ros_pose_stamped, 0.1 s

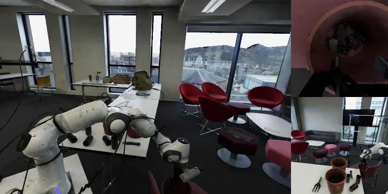R 670 -258 -97, 0 0 -100, -100 9 0, 64. Camera 38 -740 735, 56 78 -28, 82 -57 3
pose: {position: {x: 0.6703, y: -0.2580, z: -0.0972}, orientation: {x: 0.675, y: -0.738, z: -0.001, w: 0.002}}
gripper: {position: 0.0641}

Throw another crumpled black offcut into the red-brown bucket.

pose: {position: {x: 0.6697, y: -0.2544, z: -0.0928}, orientation: {x: 0.674, y: -0.739, z: -0.001, w: 0.001}}
gripper: {position: 0.0636}
